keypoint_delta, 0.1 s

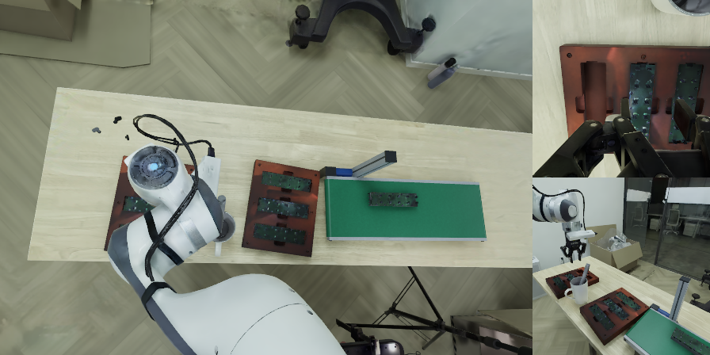R -84 817 109, -1 100 0, -9 0 -100, 47. Camera 1004, 18 96 20, 98 -18 0

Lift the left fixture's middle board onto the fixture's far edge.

R462543510499498510496502502
